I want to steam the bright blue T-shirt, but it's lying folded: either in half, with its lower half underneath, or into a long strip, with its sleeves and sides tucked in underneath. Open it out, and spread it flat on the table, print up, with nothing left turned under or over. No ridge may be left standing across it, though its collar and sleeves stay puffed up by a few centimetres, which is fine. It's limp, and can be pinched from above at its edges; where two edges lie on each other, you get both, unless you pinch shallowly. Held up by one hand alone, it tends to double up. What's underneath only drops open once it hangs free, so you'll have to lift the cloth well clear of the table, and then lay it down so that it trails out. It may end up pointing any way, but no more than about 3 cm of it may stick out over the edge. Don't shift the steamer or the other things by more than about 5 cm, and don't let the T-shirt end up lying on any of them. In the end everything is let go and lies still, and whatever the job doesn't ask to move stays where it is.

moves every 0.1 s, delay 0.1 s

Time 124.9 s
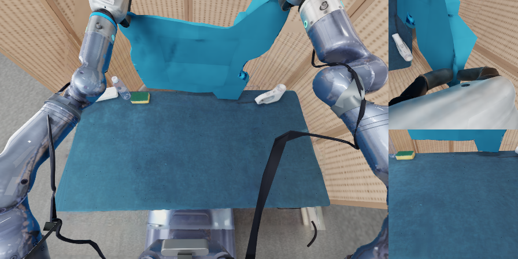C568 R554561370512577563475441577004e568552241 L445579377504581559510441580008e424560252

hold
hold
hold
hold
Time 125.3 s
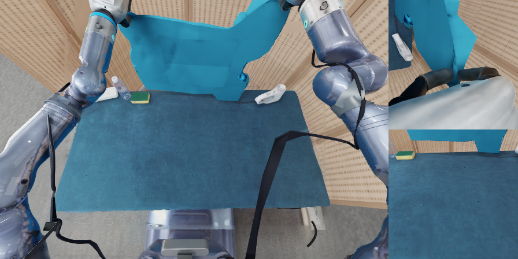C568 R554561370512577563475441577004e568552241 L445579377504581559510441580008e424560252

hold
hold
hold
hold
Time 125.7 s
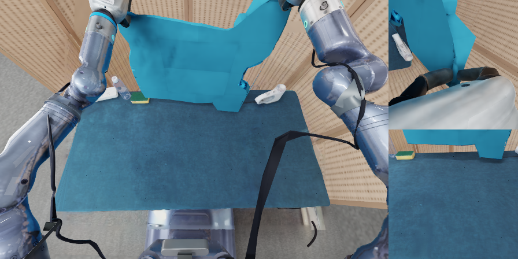C568 R554561370512577563475441577004e568552241 L445579377504581559510441580008e424560252

hold
hold
hold
hold
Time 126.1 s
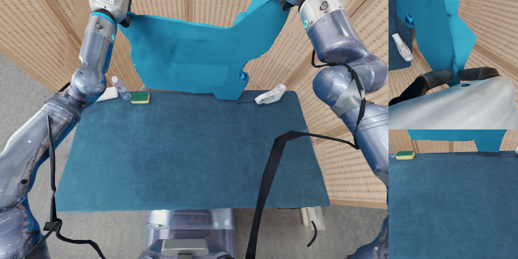C568 R554561370512577563475441577004e568552241 L445579377504581559510441580008e424560252

hold
hold
hold
hold
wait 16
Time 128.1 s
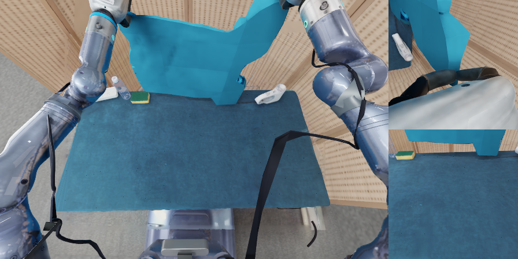C568 R555561370513577563475441577000e568552241 L445579377504581559510441580008e424560252

hold
hold
hold
hold
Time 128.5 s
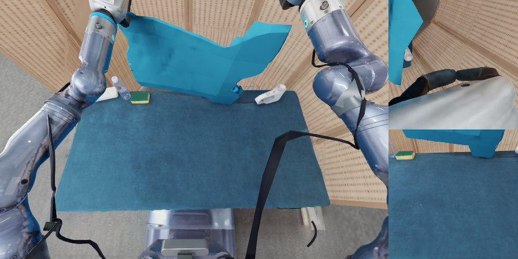C568 R555561370513577563475441577000e568552241 L445579377504581559510441580008e424560252

hold
hold
hold
hold
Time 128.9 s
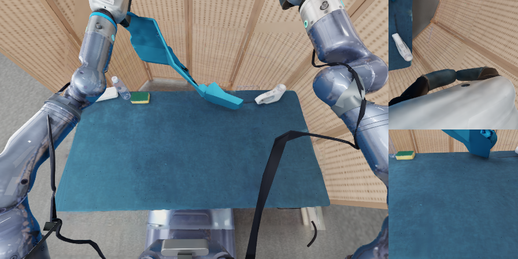C568 R555561370513577563475441577000e568552241 L445579377504581559510441580008e424560252

hold
hold
hold
hold
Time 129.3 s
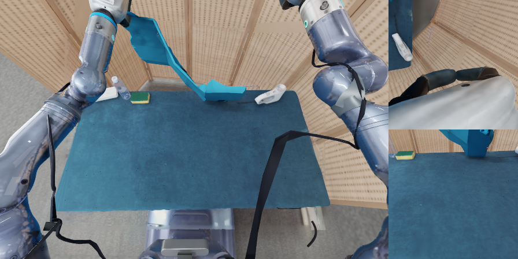C568 R555561370513577563475441577000e568552241 L445579377504581559510441580008e424560251

hold
L499504485501500500496
L499508471503500500496
L498504479
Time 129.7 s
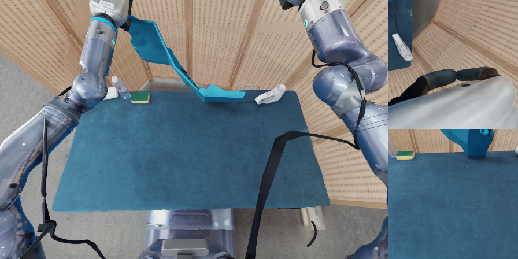C568 R554561370513577563475441577000e568552241 L445582371504580560510440579008e421558249

L496503479502500501496
L497506471503500500496
L498505480
L498504479502500501496
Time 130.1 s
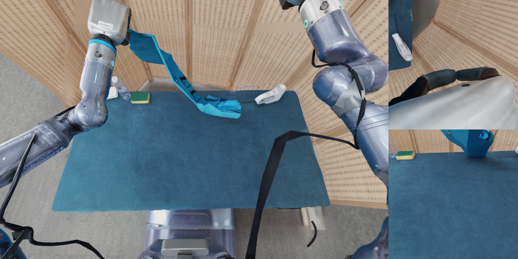C568 R554561370513577563475441577000e568552241 L445584363504578562510438578008e415554245

L498507470503500500496
L499506479
L498505479502500500496
L498507471503500500496
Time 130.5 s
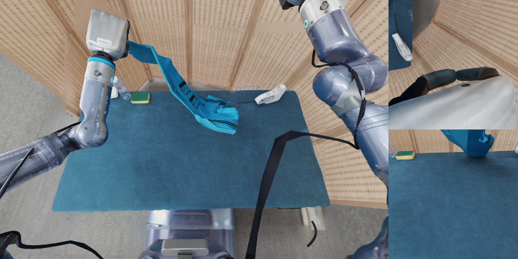C568 R554561370513577563475441577000e568552241 L444586353504576565510435575008e411552242

L498506480
L498505480503500500496
L498508471504500500496
L499508479
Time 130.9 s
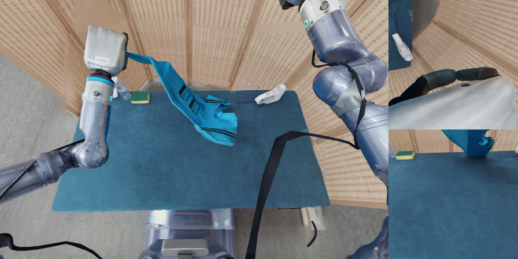C568 R554561370513577563475441577000e568552241 L444589342504573568510432573008e409552241

L498509481503499500496
L497513473505499500496
L499514481
L499514482502500501496
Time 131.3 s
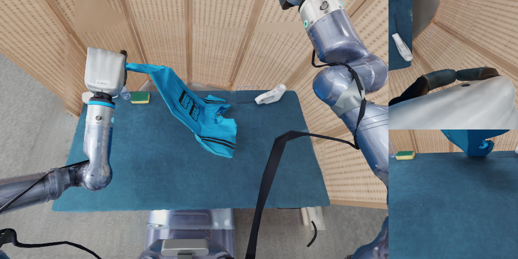C568 R554561370513577563475441577000e568552241 L443593334504571571510429570008e408555243

L499516474505500501496
L499516481
L499515481502501499497
L499516474505501500497
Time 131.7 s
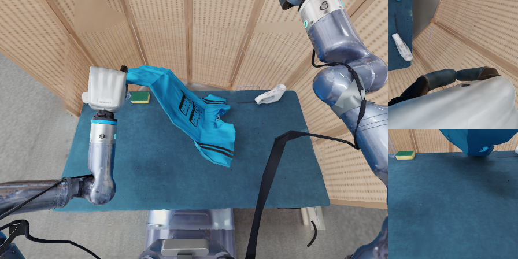C568 R554561370513577563475441577000e568552241 L443598326504566575510425565008e408562246

L500515482
L500515482502500499497
L499518474504500499497
L499516482
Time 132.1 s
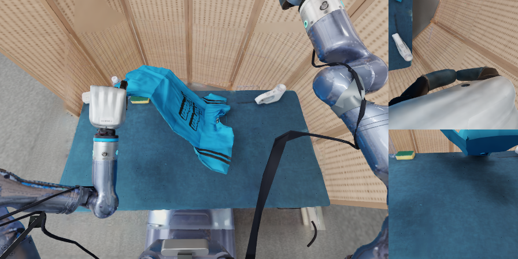C568 R554561370513577563475441577000e568552241 L442604316503562579510421561008e408571250

L500514484501500499497e490529502
L499513481503500500497e488535500
L499516481
L500509489
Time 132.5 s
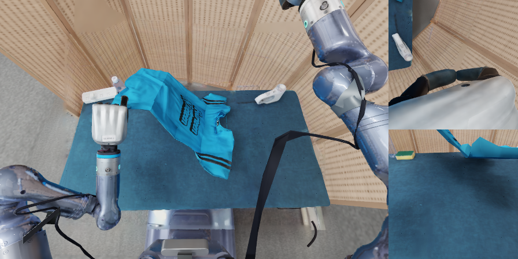C568 R554561370513577563475441577000e568552241 L442610309503559580510420559007e405584251

L500507491501500499497e491520496
L499507490502500500497e488524494
L500508491
L500506493501501499497
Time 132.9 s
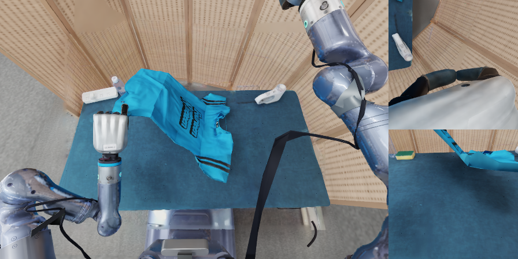C568 R554561370513577563475441577000e568552241 L442612306503558581510419558007e403591250

L500505493e491517493
L499504494501500500497e488518491
L500504494
L500504495
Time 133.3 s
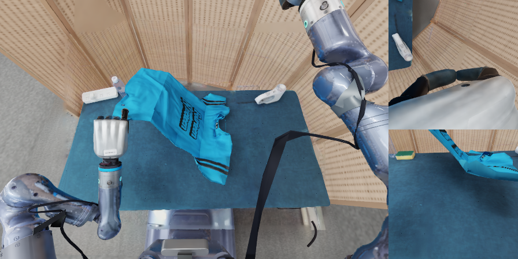C568 R554561370513577563475441577000e568552241 L441614304504557582511418556007e400596248

L500504495501500500497e491515491
L500502497e491513491
hold
hold
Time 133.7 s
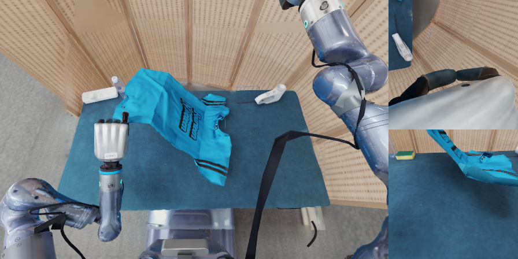C568 R554561370513577563475441577000e568552241 L441615303503556583511418556007e398600246

hold
hold
hold
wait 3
L497511491498500500497
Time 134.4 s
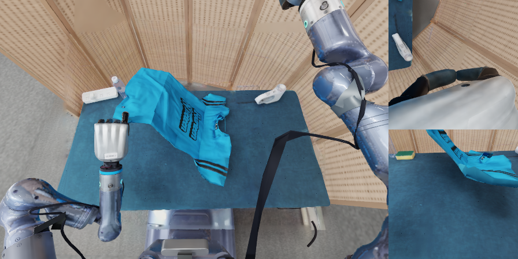C568 R554561370513577563475441577000e568552241 L441615302504556583511418556007e397601245

L495522483496500499497
L494528479495500499497e487528480
L495528478495500500497e484530474
L494529478495500499497
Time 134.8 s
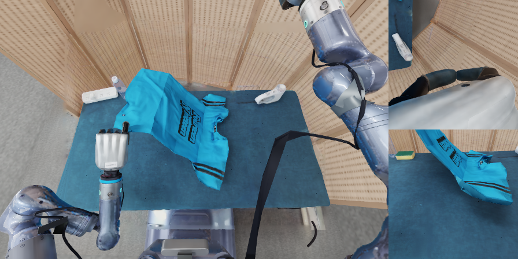C568 R554561370513577563475441577000e568552241 L439624295503561579511421560007e395608240

L495528479495500499497
L494528479495500500497
L494528479495500500497e485520467
L493528482493500499497e482517462
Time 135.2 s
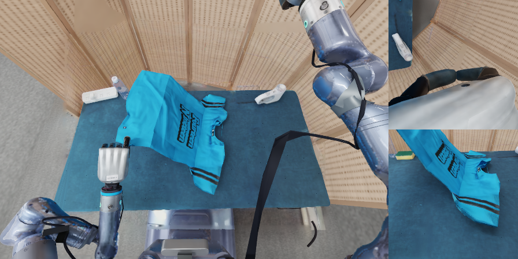C568 R554561370513577563475441577000e568552241 L437636286504566575510425565007e391616231

L492529484492499500497
L490530487492500500497
L490532490491500500497e488501477
L487533491490499502497e487499476
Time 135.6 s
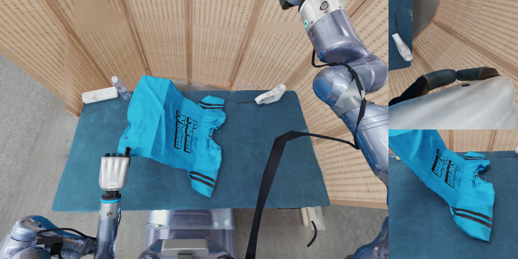C568 R554561370513577563475441577000e568552241 L434648281505574567510433574007e386620221

L488533491490500501497
L489530492491500501497
L490525493493500501497
L492520494494500501497
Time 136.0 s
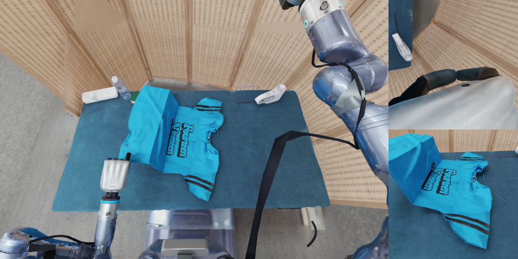C568 R554561370513577563475441577000e568552241 L430660277505582557510442581007e383619216

L495512497496500501497
L496510498497500500497
L495511497497500500497
L495511496496500501497
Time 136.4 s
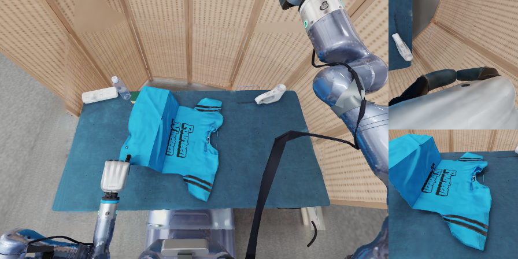C568 R554561370513577563475441577000e568552241 L428664276505584554510446584007e382618215

L496509497497500501497
L497508498497500500497
L497508498
L497507498498500500497e498500495
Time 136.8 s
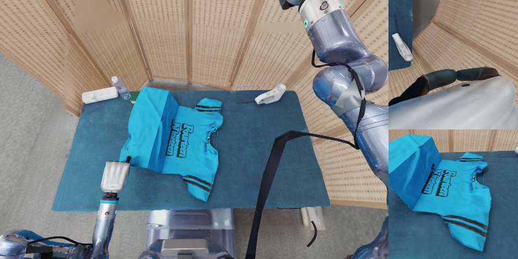C568 R554561370513577563475441577000e568552241 L427667275505586551510449585007e382618215

L497507497497500500497
L497505498
L498503499
L499502499
